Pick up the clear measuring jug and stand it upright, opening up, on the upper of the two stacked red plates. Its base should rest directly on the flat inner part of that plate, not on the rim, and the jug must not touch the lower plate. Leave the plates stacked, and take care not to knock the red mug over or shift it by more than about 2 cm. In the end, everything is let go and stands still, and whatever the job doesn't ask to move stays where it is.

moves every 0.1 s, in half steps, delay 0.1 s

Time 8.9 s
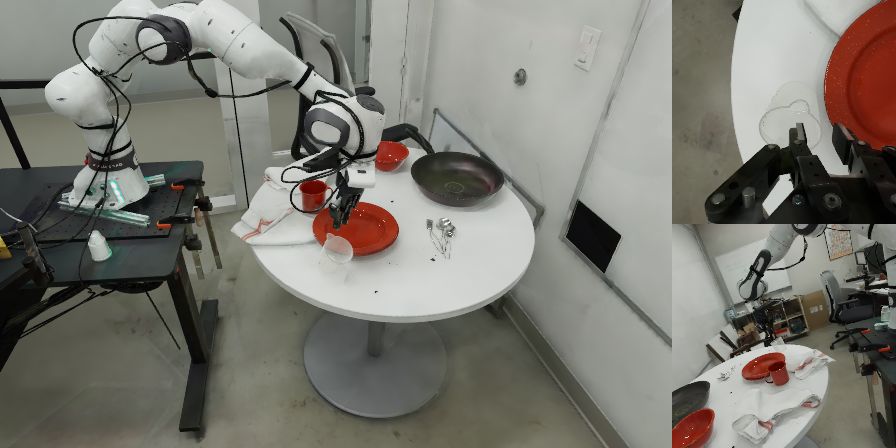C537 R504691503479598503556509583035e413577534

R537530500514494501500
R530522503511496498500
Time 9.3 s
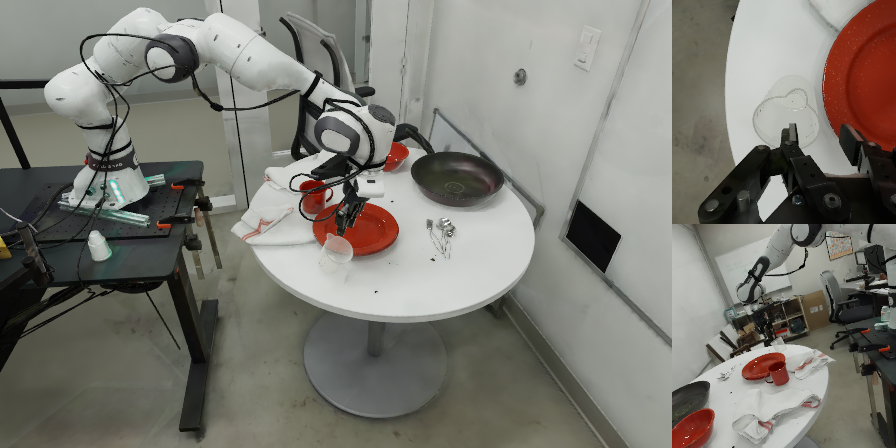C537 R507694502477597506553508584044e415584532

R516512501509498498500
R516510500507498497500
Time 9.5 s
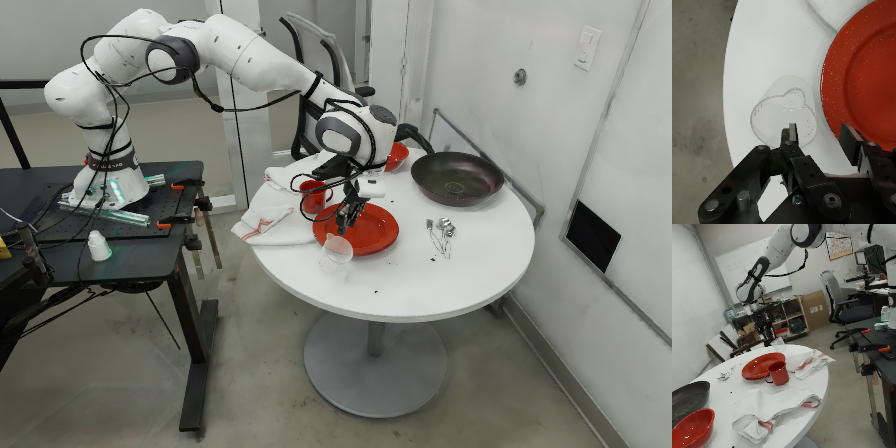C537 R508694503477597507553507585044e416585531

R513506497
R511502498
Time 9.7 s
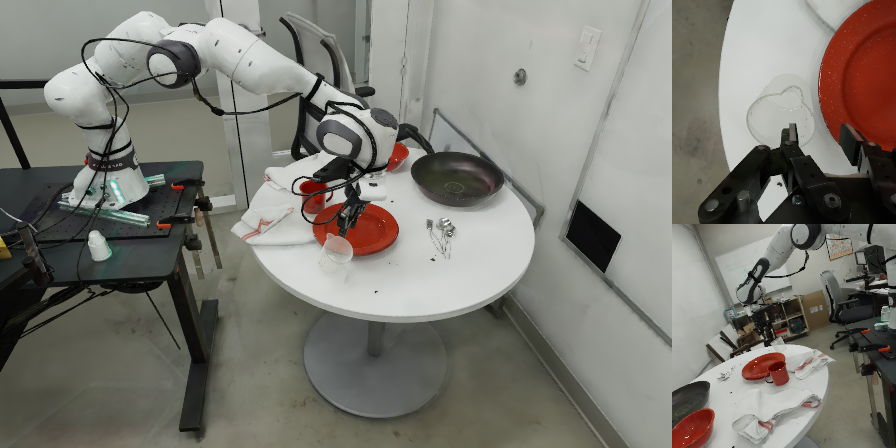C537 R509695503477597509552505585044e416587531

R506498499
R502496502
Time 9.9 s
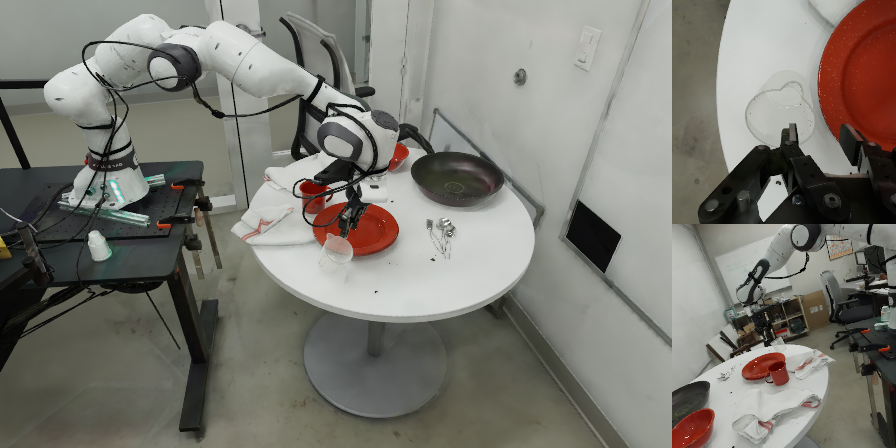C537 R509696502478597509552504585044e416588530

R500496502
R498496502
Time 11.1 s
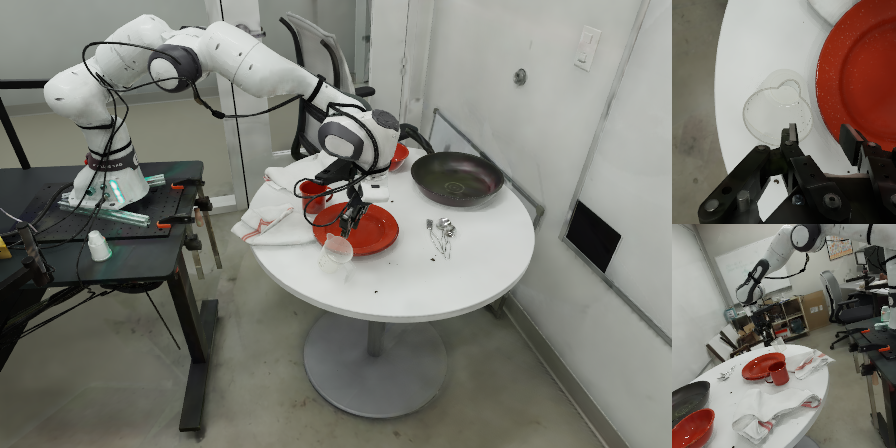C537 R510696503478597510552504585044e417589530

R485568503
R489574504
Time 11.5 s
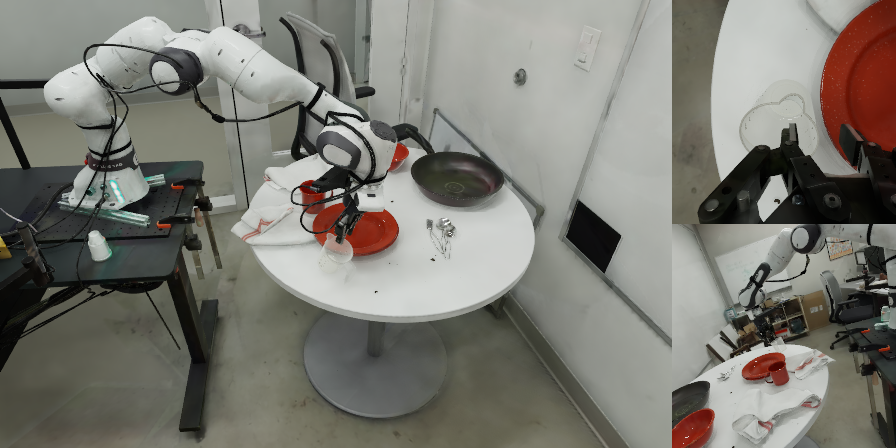C537 R506703504475596511552504585044e417590530

R507542497499502494500
R509526496499502494500
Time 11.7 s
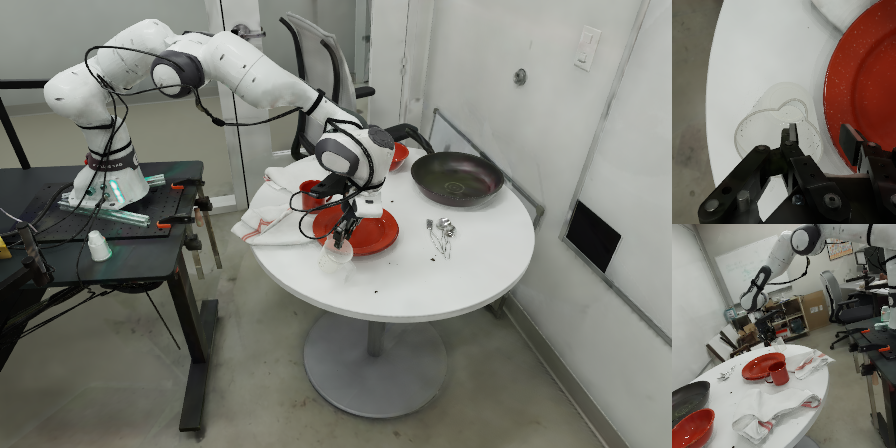C537 R505707505474596511552504585044e418592530

R511516494499502494500
R513512495499502494500
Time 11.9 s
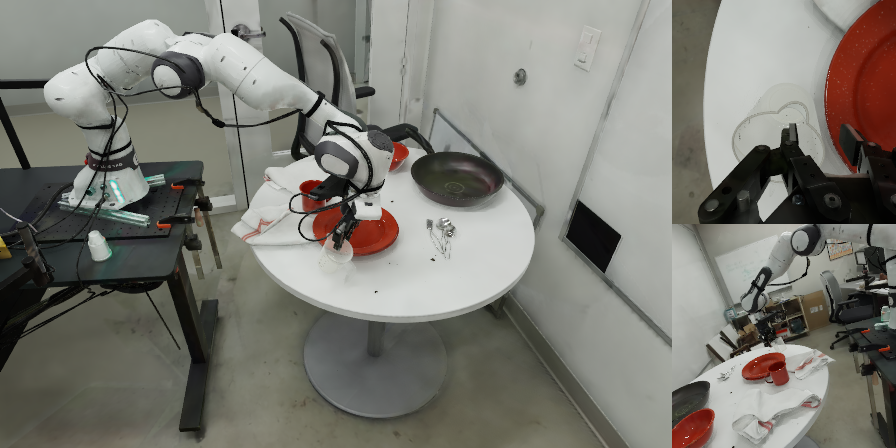C537 R505708505474596511552504585044e418592530

R513512495499502494500
R514512493499502494460
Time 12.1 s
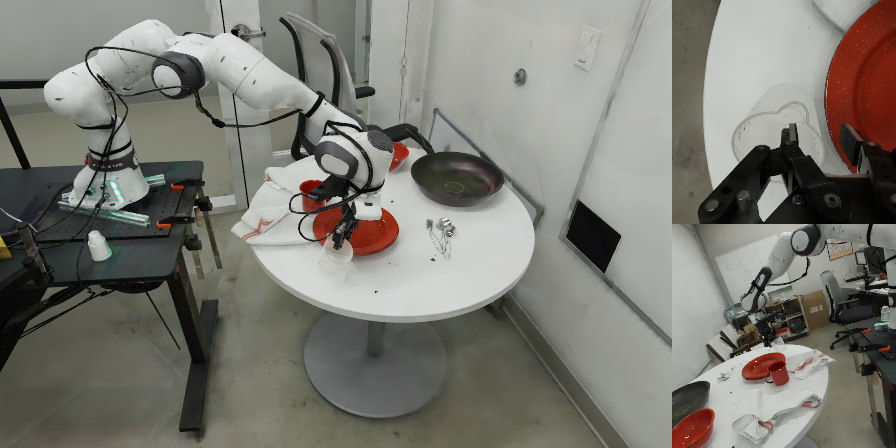C537 R505708505474596511552504585044e418592530

R512512492499502494460
R510510494499502496460
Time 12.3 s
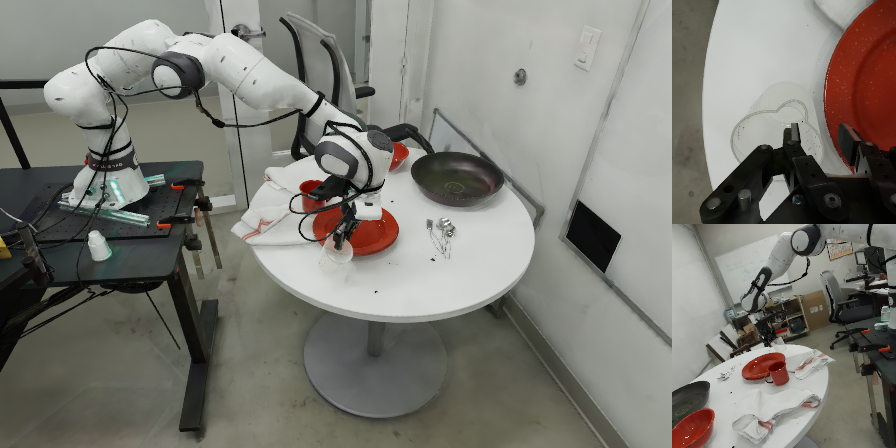C537 R505708505475596511552504585036e418592530

R505510495498502498469
R503506497500502498479
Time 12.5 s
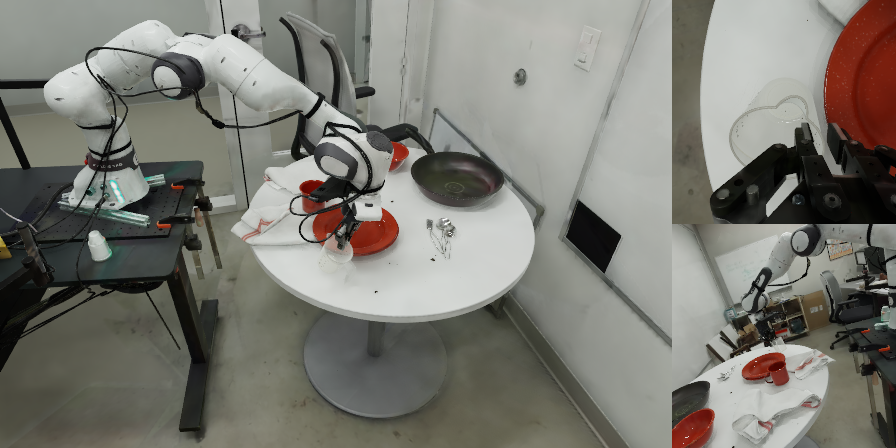C537 R506709504476597511553503585016e418593530

R502502498500502500489
hold
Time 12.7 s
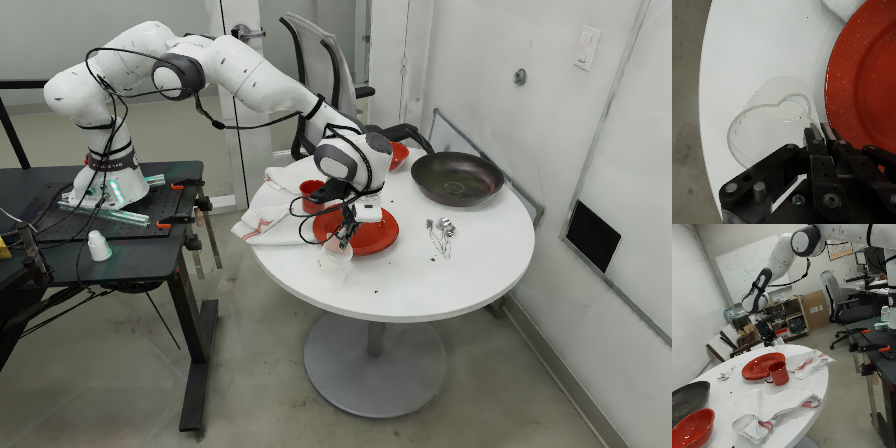C537 R506710504477597511553503585005e418593529

hold
hold
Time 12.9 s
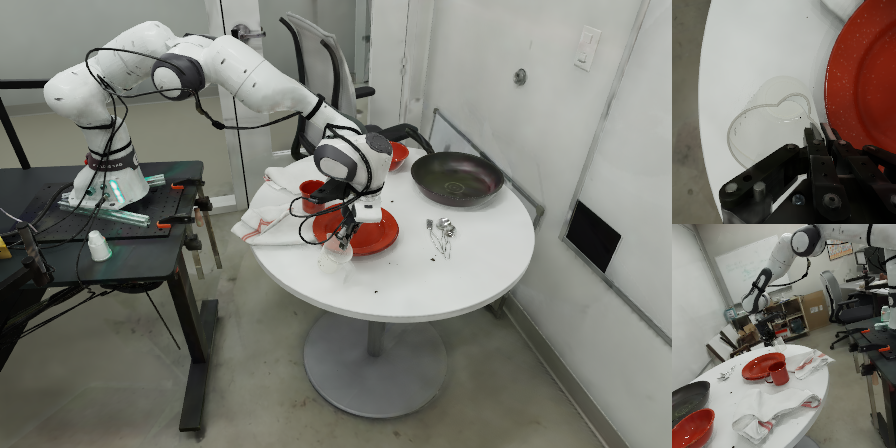C537 R506710504477597511553503585005e418593529

hold
R500496500497500497496
R500492500495500495496
R500484498488500489496
R496476501483500484496
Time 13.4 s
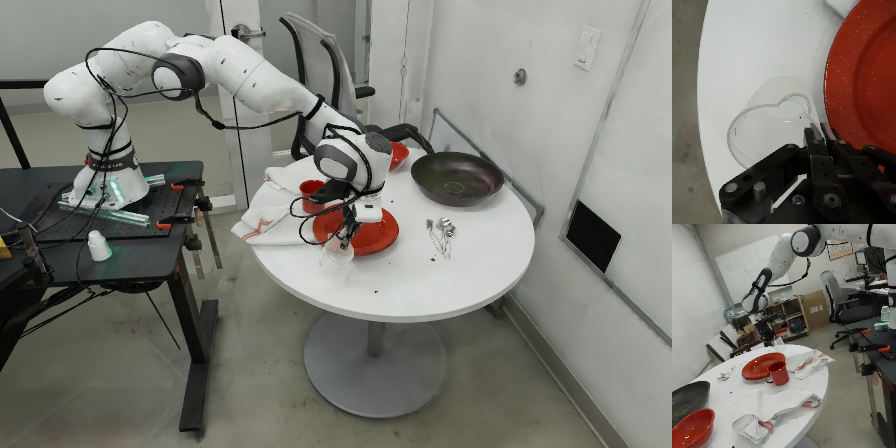C537 R508710504479597511554503584005e418593530

R489462502476498478496
R481448504472498478496
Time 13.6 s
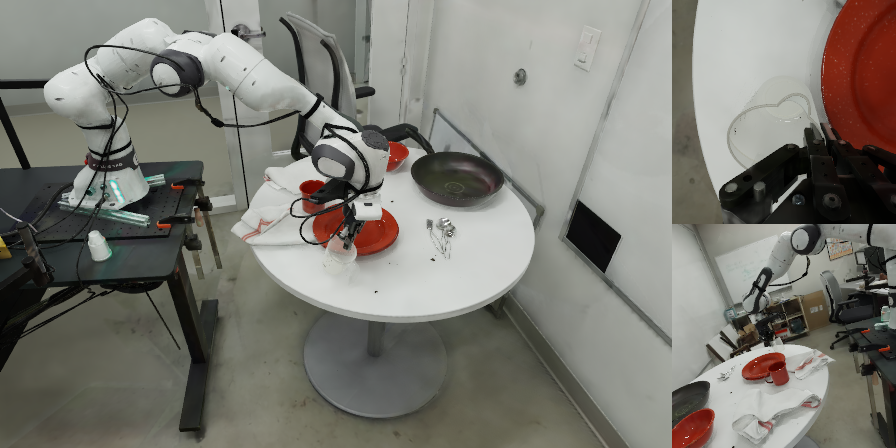C537 R510709503484598508555502584005e417590530

R472436506468498477496
R467430509469498475496
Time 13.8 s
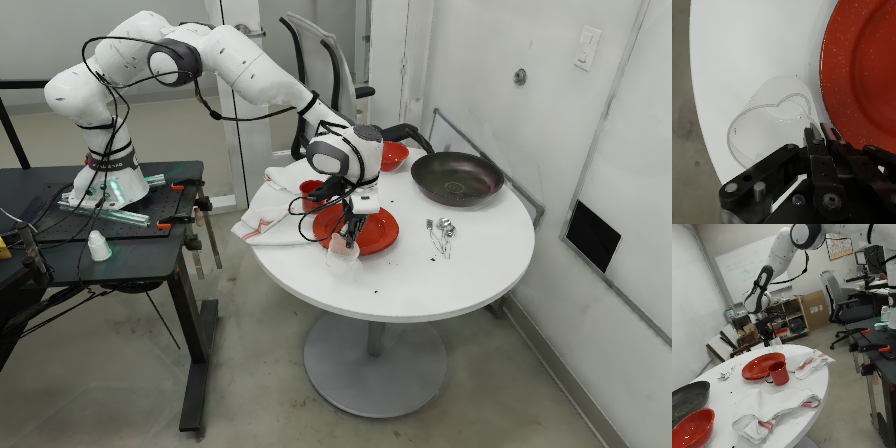C537 R511707503492600501555504583005e416585532

R463434510469498475496
R463442512471498475496
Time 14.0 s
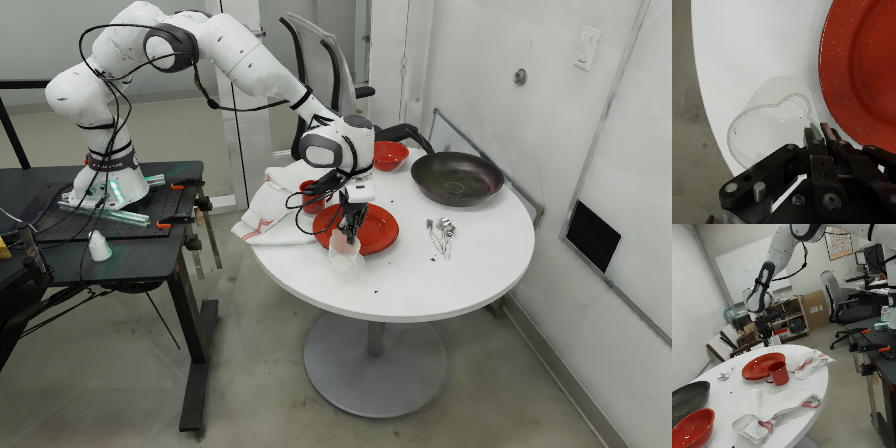C537 R512704503499600493556506583005e414578536

R463454512474498480496
R464464513478496481496
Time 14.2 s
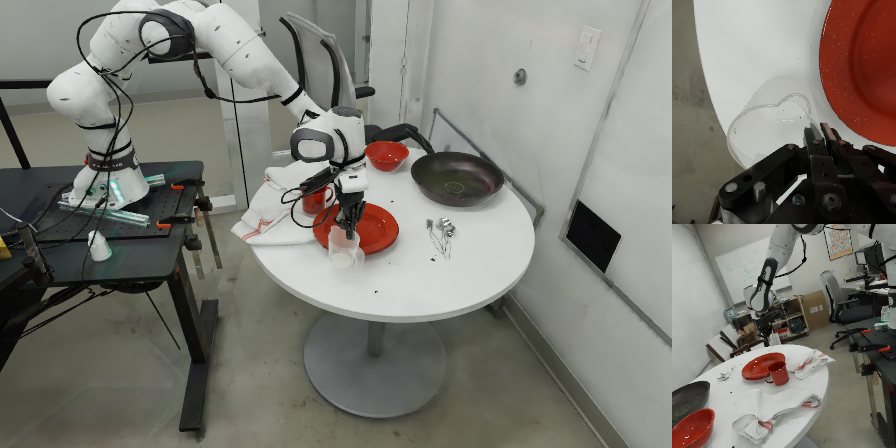C537 R512700503506599486556508582005e412573539

R467474511486496489496
R472480508491496494496
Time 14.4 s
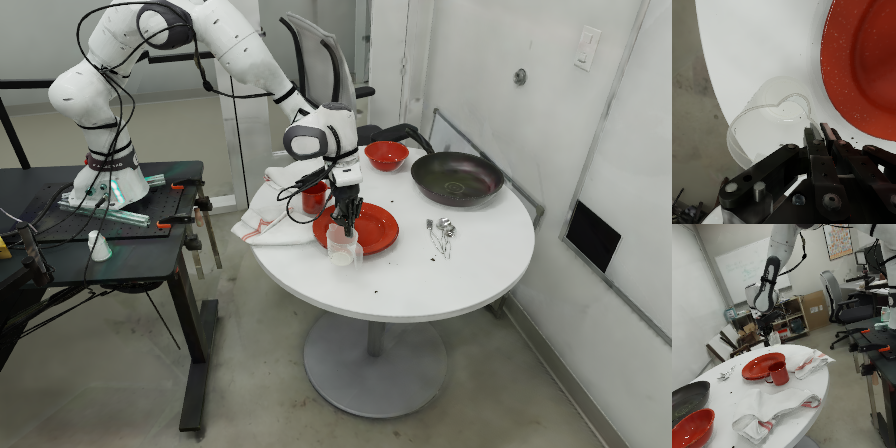C537 R511699503511598481557509582005e411570542

R476482505
R481482504
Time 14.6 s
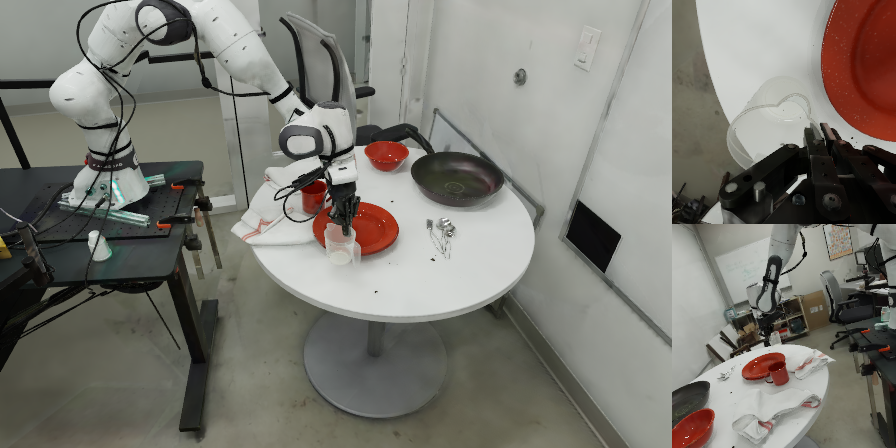C537 R510699504512597480557510582005e410568543

R485484505
R486484507
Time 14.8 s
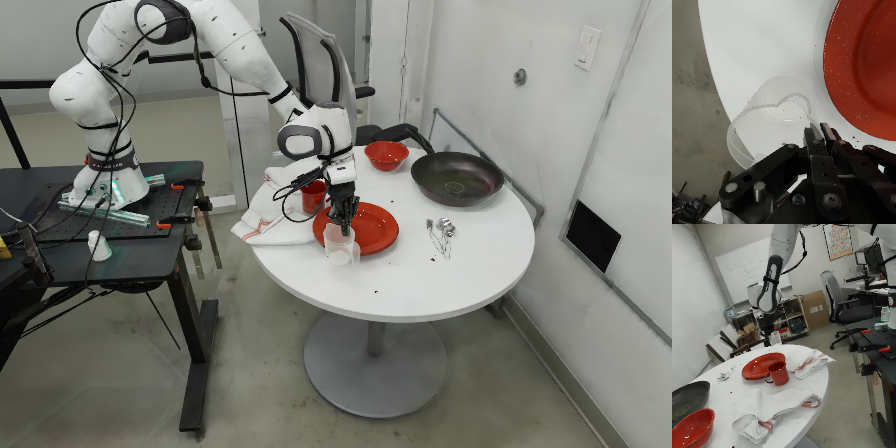C537 R509698503513597480557510582004e410568543

R488486508
R490490506
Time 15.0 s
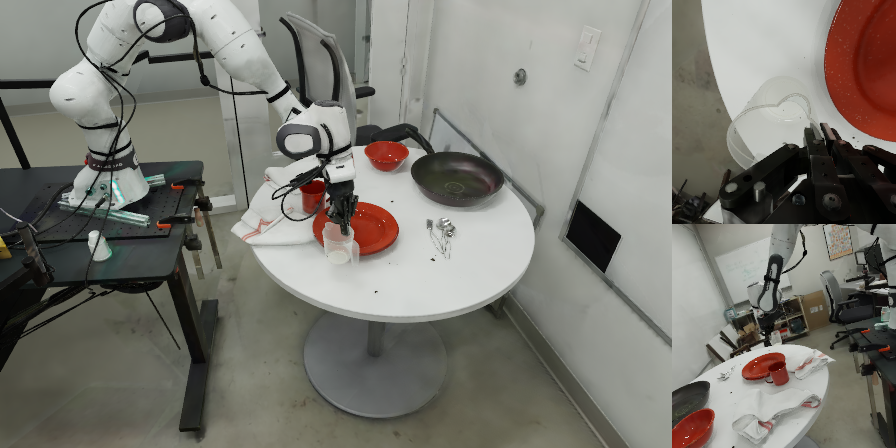C537 R509697504513597479556511582004e409567543

R493494503
hold
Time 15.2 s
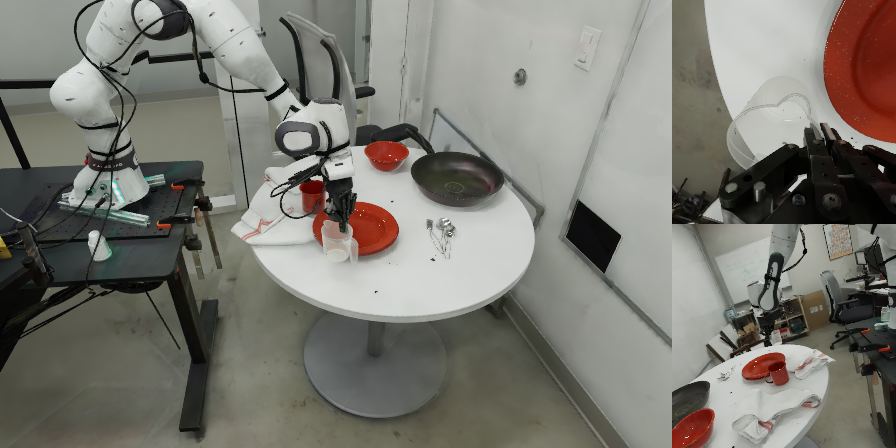C537 R508696504513597479556511582004e408566544

hold
R503504497
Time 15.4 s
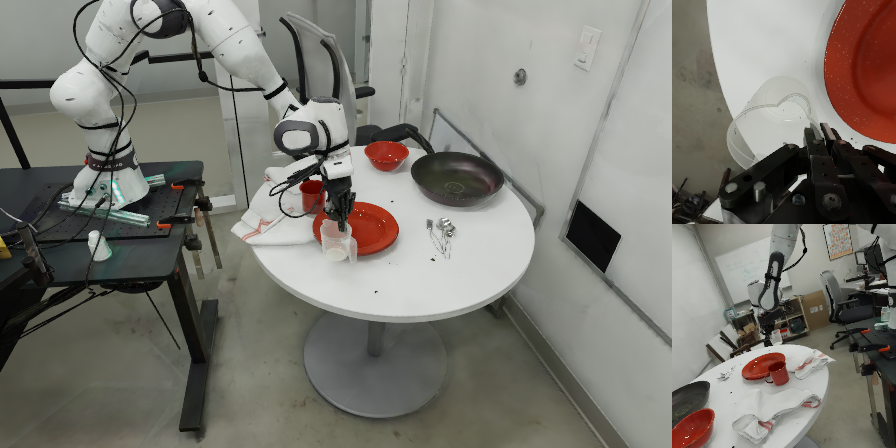C537 R507696504513597478556511582004e408565544

R504504499
R504504499
R504504499
R504504499
R504504499
R504504499
R504504499
R508502508
R511500517
R520496541
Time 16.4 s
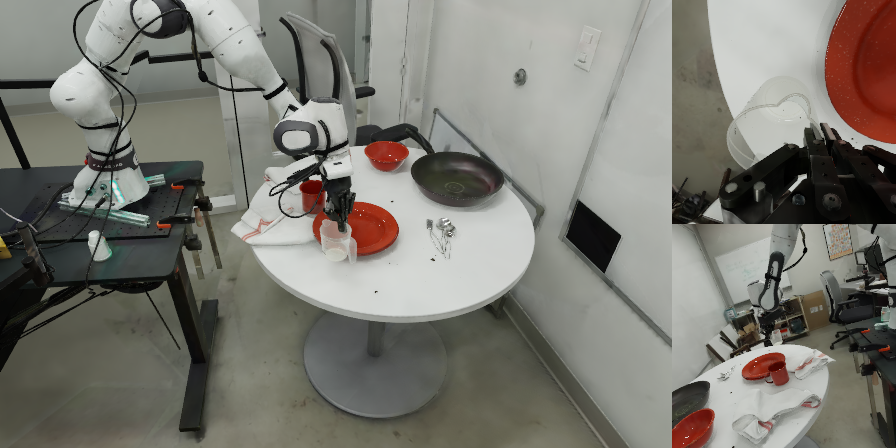C537 R507696505513597478556511582004e408565544

R527492563502500500496
R535490592
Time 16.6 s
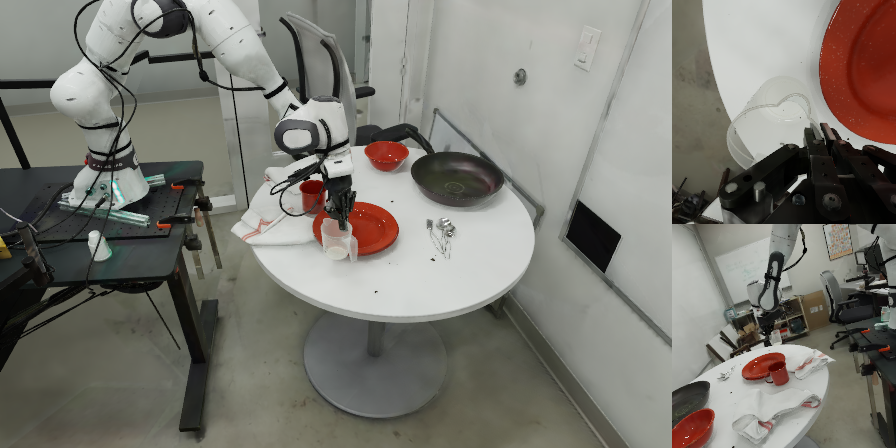C537 R508696507513597479556511582004e408565545

R540488609
R541492622503502503496
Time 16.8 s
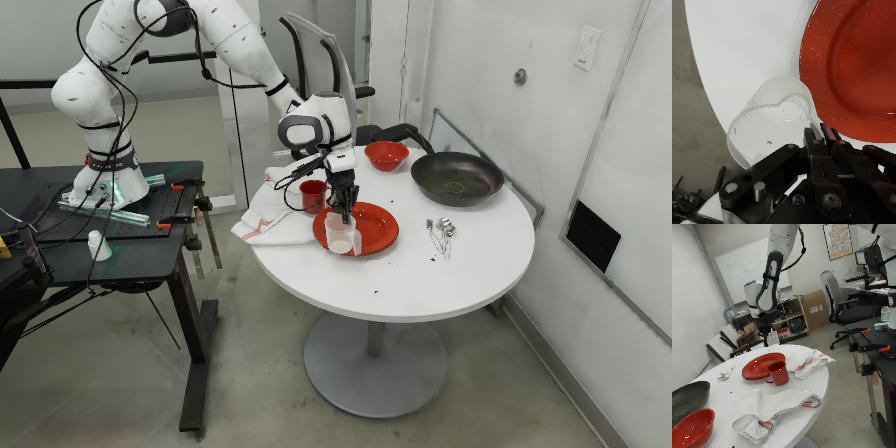C537 R511695514515597479555510583004e408565548

R540498625503502505496
R541508622503502505496
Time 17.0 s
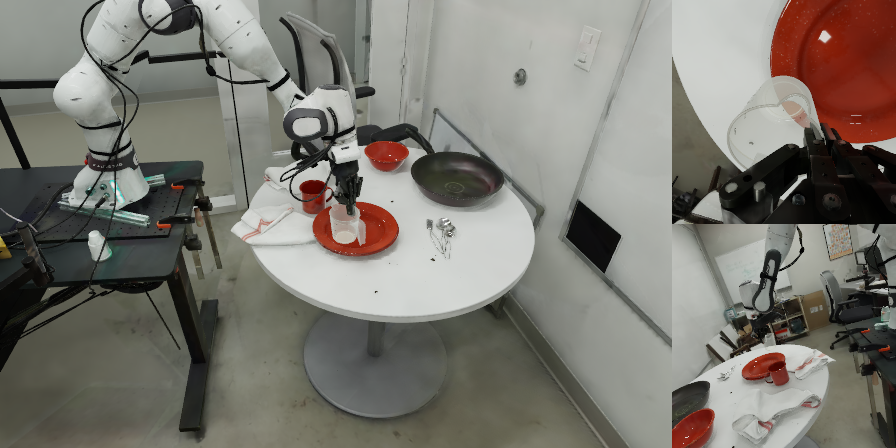C537 R514694523515597480555509583004e409565551

R540518617503502507496
R536538598503502507496
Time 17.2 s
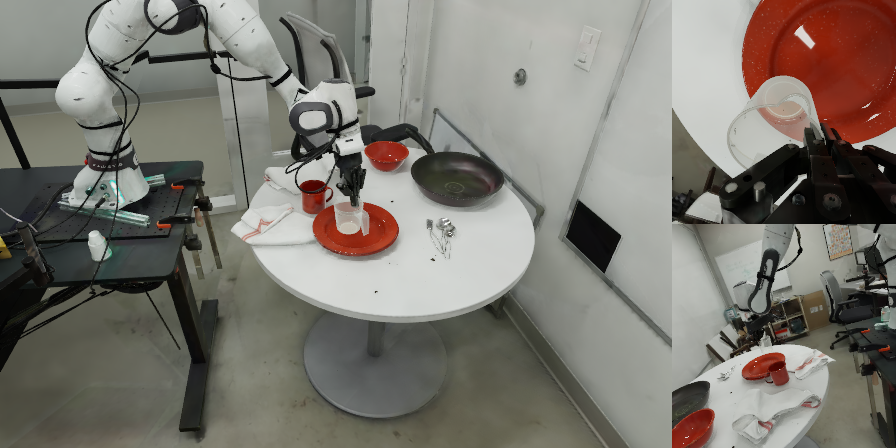C537 R517694533516597481555508583004e410566555

R531552583503502507496
R523562552503502507496
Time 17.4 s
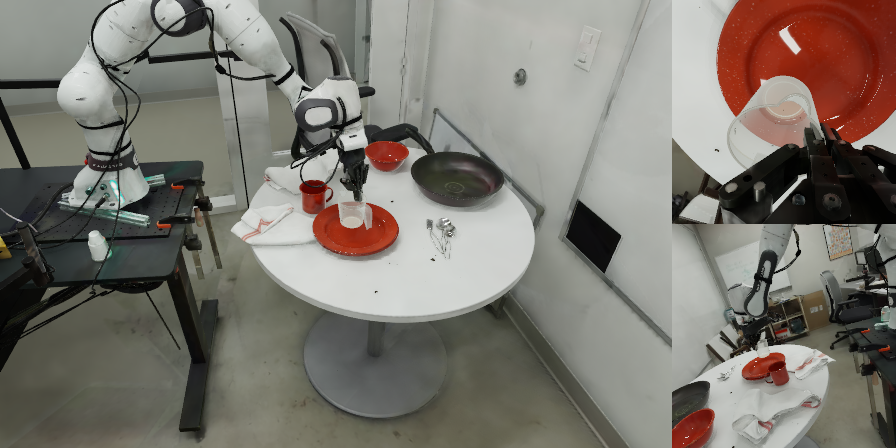C537 R519696541515597481555508583004e411569558

R516566530501504504496
R512556513501504504496
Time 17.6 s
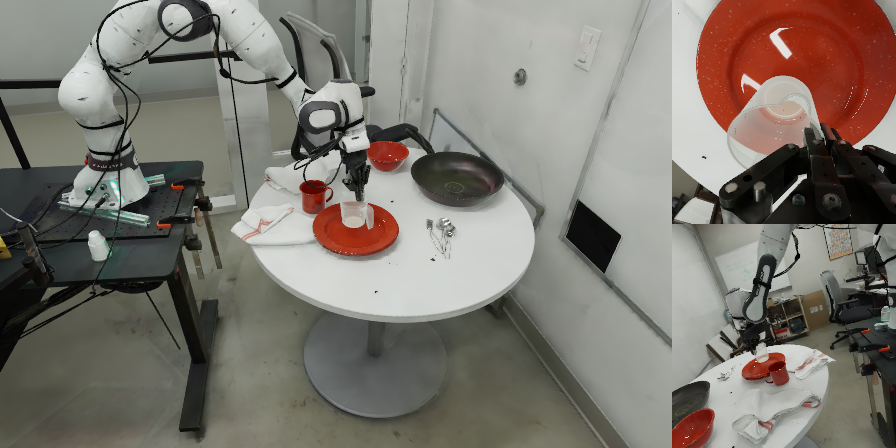C537 R520700545515597481555508583004e413572560

R509542506
R509530504
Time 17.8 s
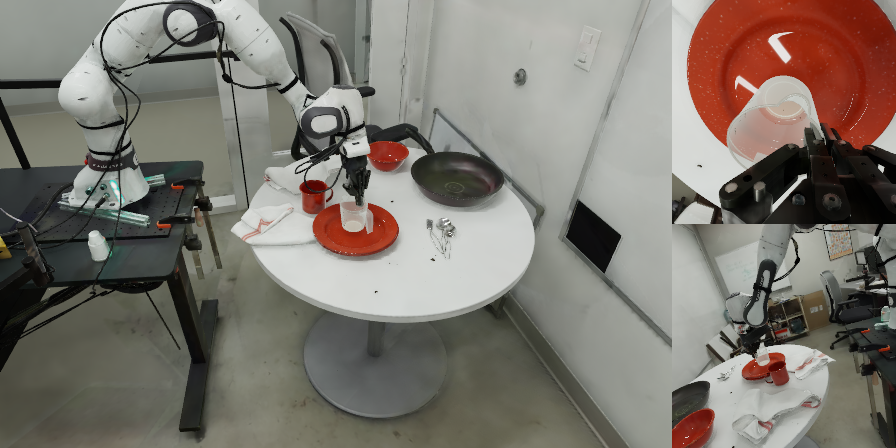C537 R520704546514597481555509583004e415575560

R509522504
R509514504
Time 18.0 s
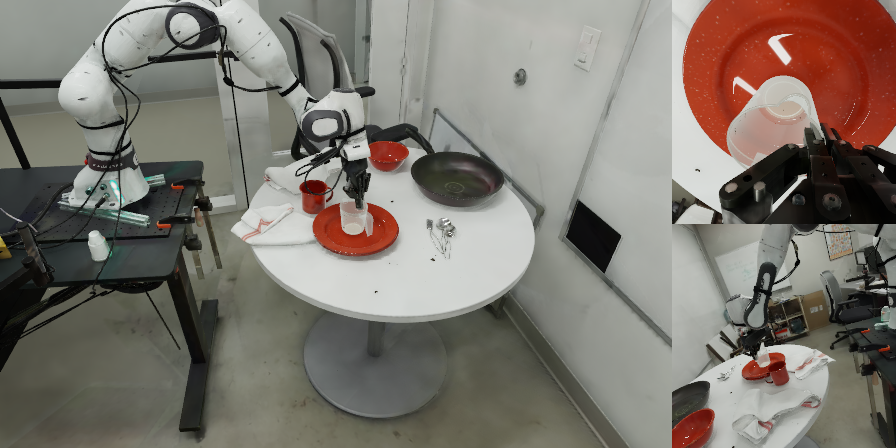C537 R520706546513597481555509583004e415576560

R509510504
R509506504
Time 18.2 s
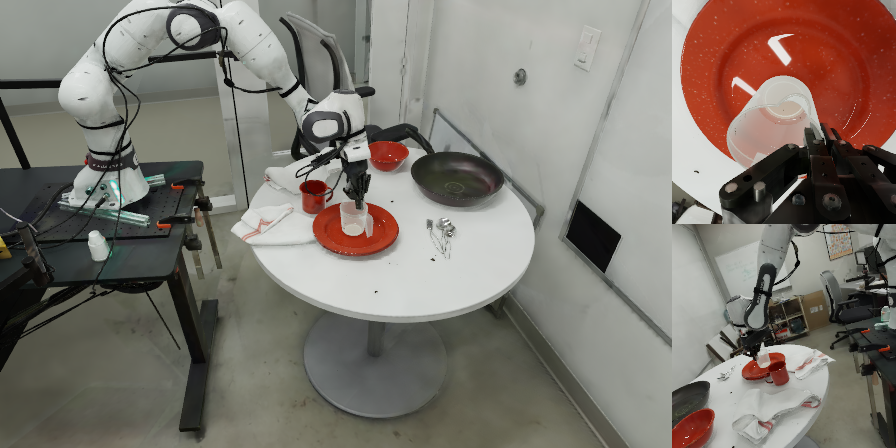C537 R521707546513597481555509583004e416577560

R509504504
R507504504
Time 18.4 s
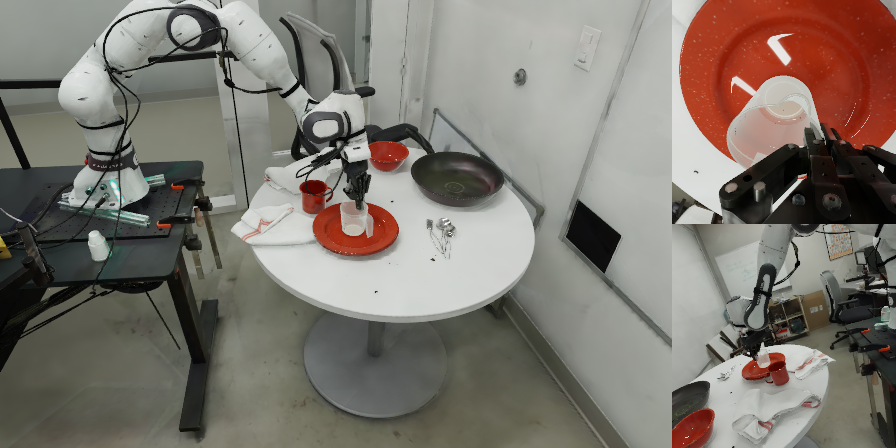C537 R521707546513597481555509583004e416577560

R507506504
R505506503
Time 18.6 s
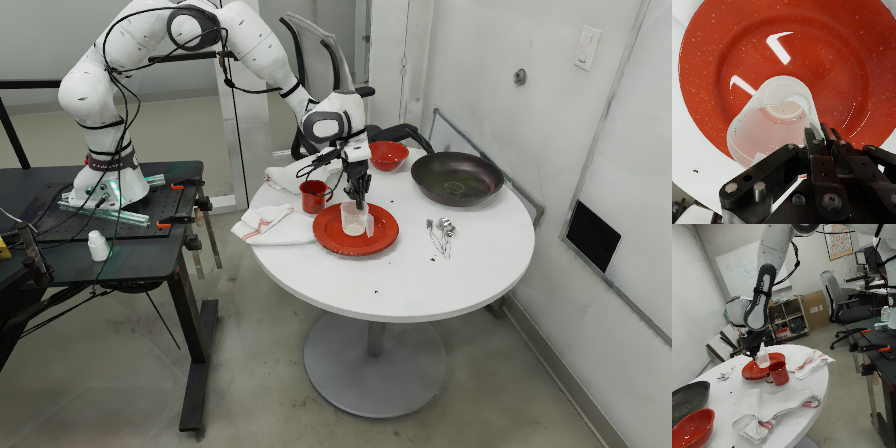C537 R521707546513597481555509583004e416577560

R503504503
R502502502
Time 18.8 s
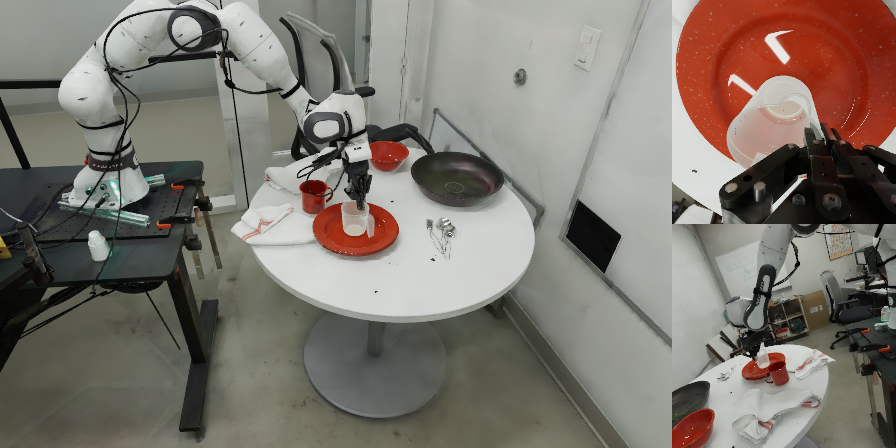C537 R522708546514597481555509583004e416578560

hold
hold
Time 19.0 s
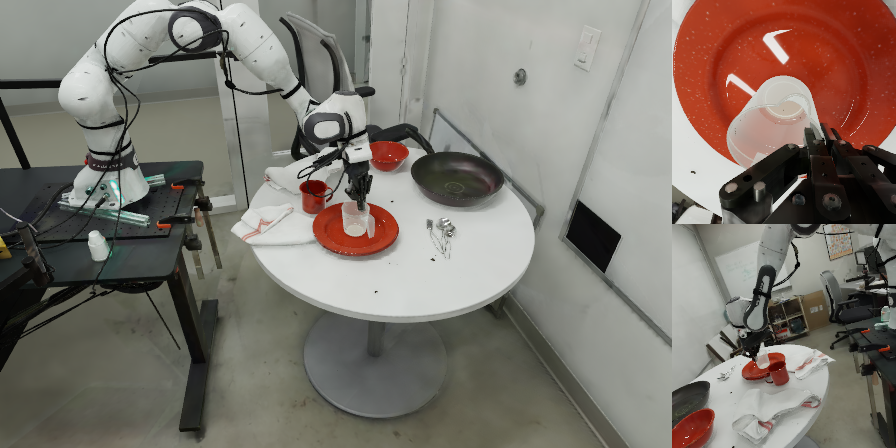C537 R522708546514597481556508583004e416578560

hold
R496500501
